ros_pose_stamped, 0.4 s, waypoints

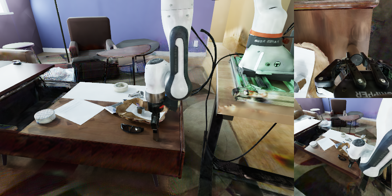R 391 234 69, -3 -1 -100, -15 99 -1, 33. Camera 198 890 621, 30 -82 -48, -94 -34 0
pose: {position: {x: 0.3911, y: 0.2345, z: 0.0694}, orientation: {x: 0.077, y: -0.997, z: 0.005, w: 0.015}}
gripper: {position: 0.0331}

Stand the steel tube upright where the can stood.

pose: {position: {x: 0.3944, y: 0.2361, z: 0.0688}, orientation: {x: 0.073, y: -0.997, z: -0.001, w: 0.001}}
gripper: {position: 0.0000}
